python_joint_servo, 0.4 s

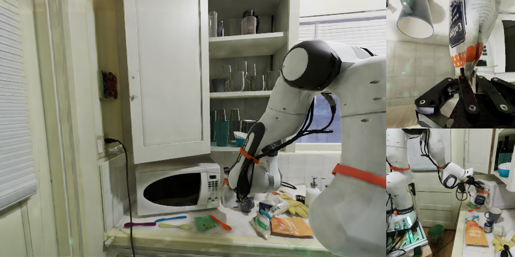R joints -35 8 19 -153 4 218 -2, 578 -171 245, 80 -24 -54, 32 95 4, 13. Camera -74 448 563, 85 -52 -9, -53 -85 -2
arm.servo_j([-0.603, 0.141, 0.337, -2.665, 0.070, 3.806, -0.031])
arm.gripper.move(0.013)

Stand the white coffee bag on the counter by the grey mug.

arm.servo_j([-0.665, 0.214, 0.311, -2.708, -0.053, 3.939, -0.006])
arm.gripper.move(0.000)
